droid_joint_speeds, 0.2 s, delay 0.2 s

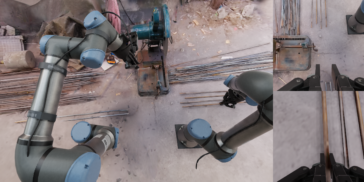R joints -134 -107 -126 -54 107 -137, 236 -635 113, 0 40 -92, 100 0 0, 9. L joints -99 -66 -99 -99 60 78, 279 19 564, 1 -50 -86, -100 0 -1, 21. Camera -196 35 1200, 46 -2 -89, -3 -100 1

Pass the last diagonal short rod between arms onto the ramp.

[0.00, 0.00, 0.00, 0.00, 0.00, 0.00, 0.73, 0.00, 0.00, 0.00, 0.00, 0.00, 0.00, 0.77]
